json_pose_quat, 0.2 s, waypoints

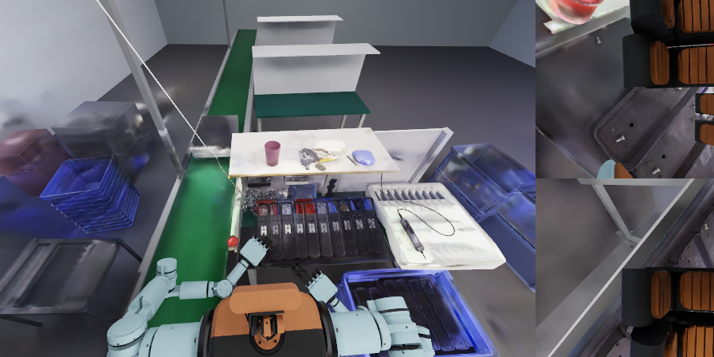R 269 -224 44, 45 2 -89, -86 -26 -44, 145, tips -79 -43 124, -126 -204 92, -100 -217 87, -14 -82 62, 5 -92 53. L 417 5 101, 24 5 -97, 92 -34 21, 76, tips -76 68 112, -90 156 115, -66 167 113, -12 83 62, 8 91 52. Camera -84 0 1219, 68 -4 -73, -6 -100 0
{"right": {"position": [0.269, -0.224, 0.044], "rotation": [0.147, -0.773, 0.592, -0.176], "gripper": 0.145, "thumb": [-0.079, -0.043, 0.124], "index": [-0.126, -0.204, 0.092], "middle": [-0.100, -0.217, 0.087], "ring": [-0.014, -0.082, 0.062], "little": [0.005, -0.092, 0.053]}, "left": {"position": [0.417, 0.005, 0.101], "rotation": [0.049, 0.810, 0.573, 0.115], "gripper": 0.076, "thumb": [-0.076, 0.068, 0.112], "index": [-0.090, 0.156, 0.115], "middle": [-0.066, 0.167, 0.113], "ring": [-0.012, 0.083, 0.062], "little": [0.008, 0.091, 0.052]}}

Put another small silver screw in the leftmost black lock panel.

{"left": {"position": [0.412, 0.010, 0.112], "rotation": [0.049, 0.811, 0.572, 0.114], "gripper": 0.080, "index": [-0.089, 0.155, 0.115]}}
